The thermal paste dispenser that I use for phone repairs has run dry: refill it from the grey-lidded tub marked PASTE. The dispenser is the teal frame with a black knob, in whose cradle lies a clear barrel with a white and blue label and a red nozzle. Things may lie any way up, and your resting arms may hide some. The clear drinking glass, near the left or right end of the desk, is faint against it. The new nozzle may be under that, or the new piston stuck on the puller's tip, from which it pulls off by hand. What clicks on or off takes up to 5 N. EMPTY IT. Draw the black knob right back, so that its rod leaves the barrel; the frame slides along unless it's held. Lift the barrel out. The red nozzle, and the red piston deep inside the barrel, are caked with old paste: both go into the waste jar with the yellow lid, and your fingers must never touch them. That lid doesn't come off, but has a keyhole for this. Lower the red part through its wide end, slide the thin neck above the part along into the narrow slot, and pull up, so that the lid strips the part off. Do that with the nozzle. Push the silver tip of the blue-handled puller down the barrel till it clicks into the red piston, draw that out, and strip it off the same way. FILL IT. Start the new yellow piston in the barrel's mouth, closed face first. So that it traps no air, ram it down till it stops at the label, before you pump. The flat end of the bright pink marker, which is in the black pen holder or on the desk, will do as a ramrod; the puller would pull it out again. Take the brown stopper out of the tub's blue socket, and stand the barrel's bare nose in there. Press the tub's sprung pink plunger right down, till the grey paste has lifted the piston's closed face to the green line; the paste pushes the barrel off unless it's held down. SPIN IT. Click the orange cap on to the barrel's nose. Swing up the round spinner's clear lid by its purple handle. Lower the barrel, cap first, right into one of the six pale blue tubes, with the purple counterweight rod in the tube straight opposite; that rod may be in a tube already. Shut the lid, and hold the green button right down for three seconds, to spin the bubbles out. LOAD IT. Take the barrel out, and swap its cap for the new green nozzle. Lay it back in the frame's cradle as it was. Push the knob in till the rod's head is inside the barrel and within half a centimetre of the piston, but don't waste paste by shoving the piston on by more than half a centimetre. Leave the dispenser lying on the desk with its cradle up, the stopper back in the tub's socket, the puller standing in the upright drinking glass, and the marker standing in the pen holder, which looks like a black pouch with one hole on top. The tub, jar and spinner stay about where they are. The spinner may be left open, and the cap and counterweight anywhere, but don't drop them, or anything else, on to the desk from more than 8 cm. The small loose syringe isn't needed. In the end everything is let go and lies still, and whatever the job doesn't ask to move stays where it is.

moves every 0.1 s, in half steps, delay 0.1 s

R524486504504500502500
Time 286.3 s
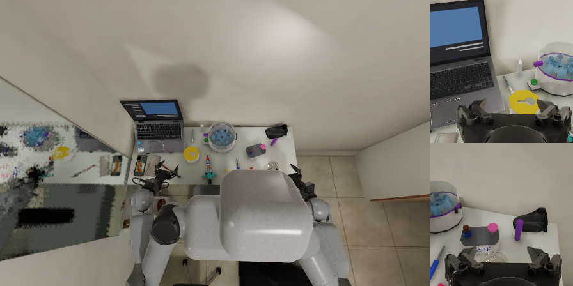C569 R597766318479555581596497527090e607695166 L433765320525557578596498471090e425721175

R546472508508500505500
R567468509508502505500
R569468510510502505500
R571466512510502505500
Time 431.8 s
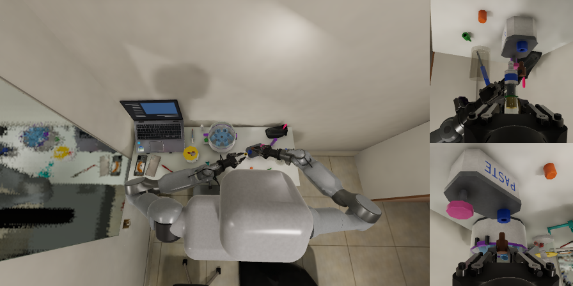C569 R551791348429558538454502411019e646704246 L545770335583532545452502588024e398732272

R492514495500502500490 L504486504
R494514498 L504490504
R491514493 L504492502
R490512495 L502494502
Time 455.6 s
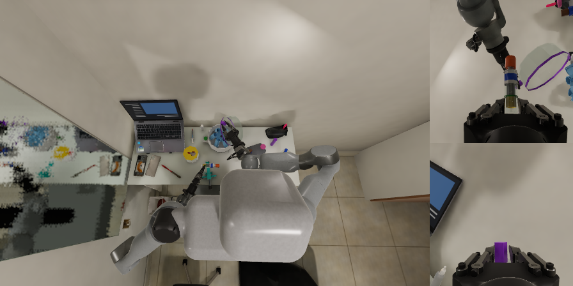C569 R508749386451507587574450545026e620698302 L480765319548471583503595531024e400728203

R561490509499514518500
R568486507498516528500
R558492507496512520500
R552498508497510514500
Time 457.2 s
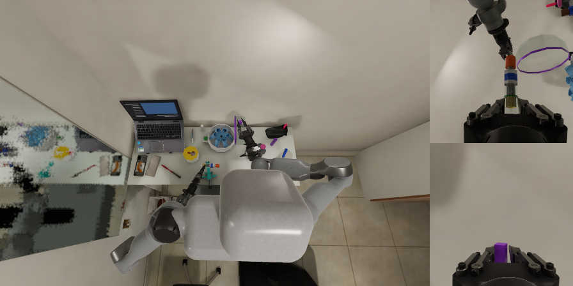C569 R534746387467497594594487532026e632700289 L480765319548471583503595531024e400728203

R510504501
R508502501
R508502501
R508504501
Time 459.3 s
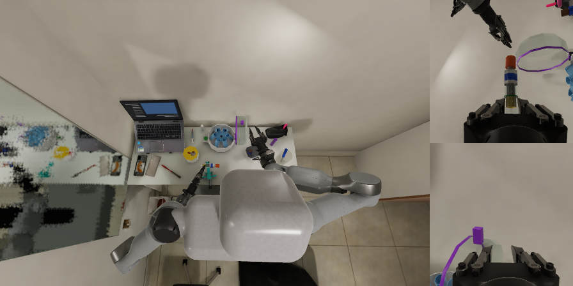C569 R555748374476521595596492526035e645688268 L480765319548471583503595531024e400728203

R548500498484506499500
R555520494476506498500
R550510498482506499500
R550514500484506497500
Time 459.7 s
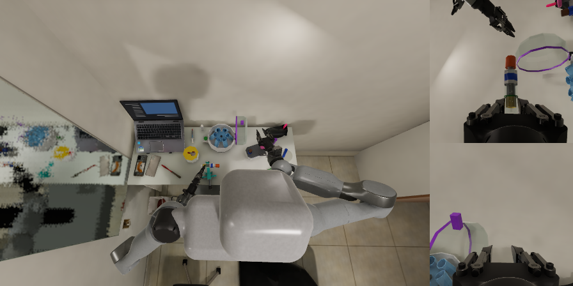C569 R566753372481536591597495522035e648682258 L480765319548471583503595531024e400728203

R550530496480506496500
R552528498482508499500
R550532500482506499500
R550540500480506498500
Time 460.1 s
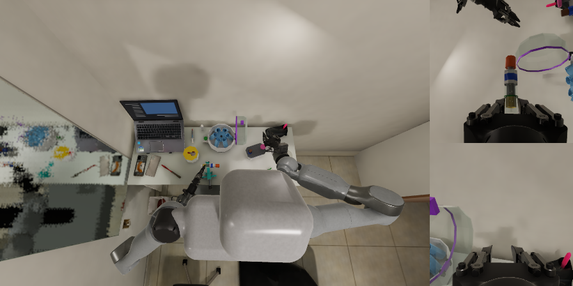C569 R577761370486550585598496518035e650680253 L480765319548471583503595531024e400728203

R552540500482506499500
R546542500482506499500
R546548500482506497500
R540546501484504497500
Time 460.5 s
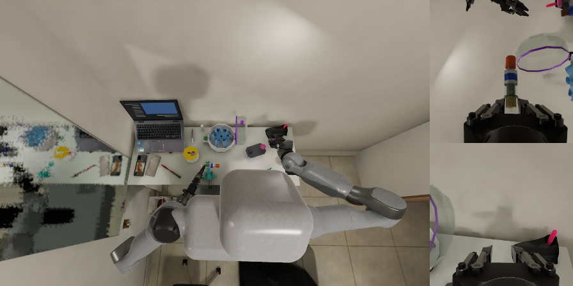C569 R588772368491563577599497513035e650680251 L480765319548471583503595531024e400728203

R534550501484504499500
R532554499484504499500
R528552498484502499500
R514536497490500499500
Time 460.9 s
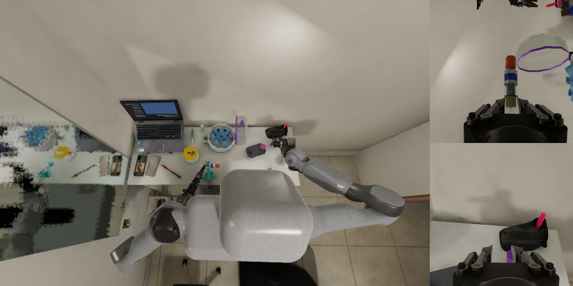C569 R596781368495570571599497510035e650680253 L480765319548471583503595531024e400728203

R510528501494500500505
R506532498492500501505
R506532498492500499500
R504524498
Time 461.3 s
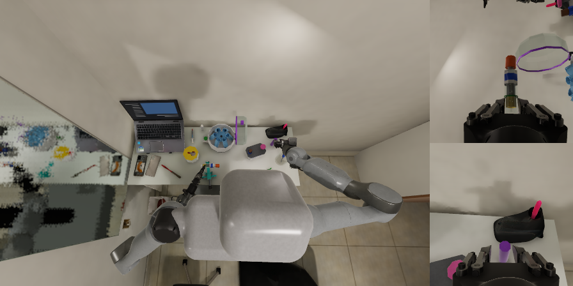C569 R601788367497575566600497508039e649681255 L480765319548471583503595531024e400728203

R500520498496498500500
R500518498496500502500
R496514500
R496512500496498500500
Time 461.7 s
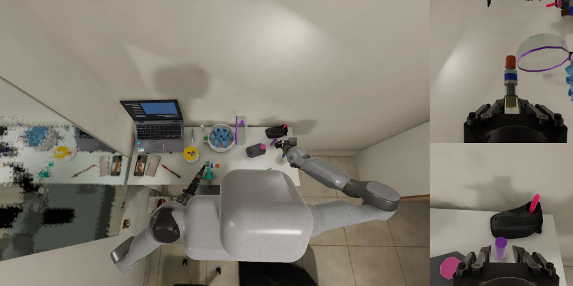C569 R603793366498577563600497507040e649681257 L480765319548471583503595531024e400728203

R496512500
R496510502
R496510500498498500500
R494506500
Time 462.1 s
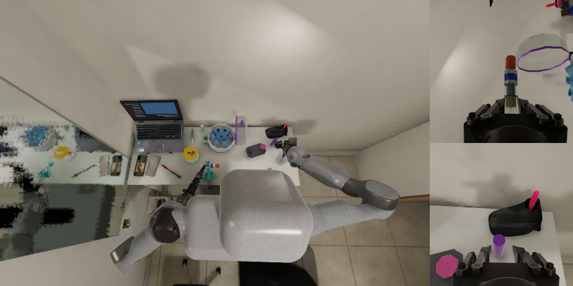C569 R604794366498578562600497507040e649682258 L480765319548471583503595531024e400728203

R492502501
R492500501
R492500501
R492500501
R492500501
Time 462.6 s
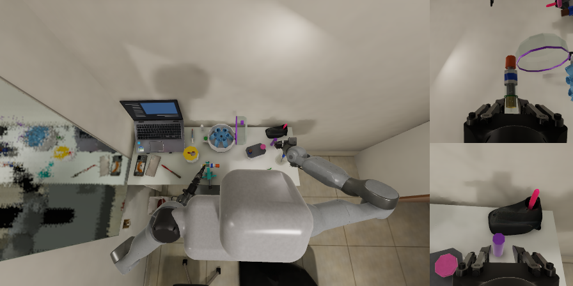C569 R604795366498579561600497507040e649682258 L480765319548471583503595531024e400728203

R496500500
hold
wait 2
R497512510 L497498516501502510490
R494526522 L494498530501504518490
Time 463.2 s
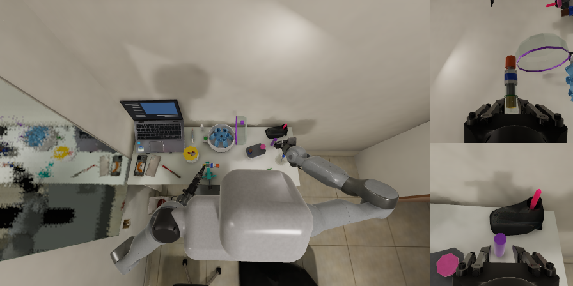C569 R604796367498579561600497508040e648682259 L480765319549472583502595531024e399728203

R494536528 L484488547504506528490
R494542528 L484486555503508534490
R496532520 L481482561505510537490
R497520510 L483482559505510537490
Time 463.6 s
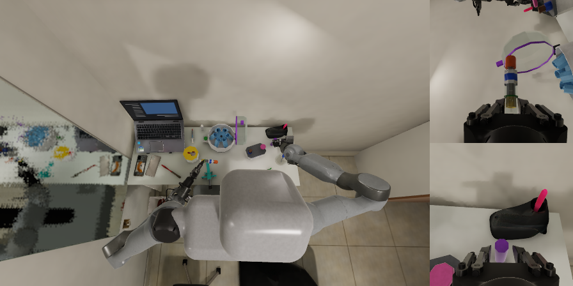C569 R603802372498579562600497508040e646684265 L477766328558484580483594531024e391723210

R498510504502500502460 L485484559503510536490
R500506502502500502460 L487484559503510536490
R502504498500502500472 L485482559503510536490
R502502498498502500477 L483482559503510534490
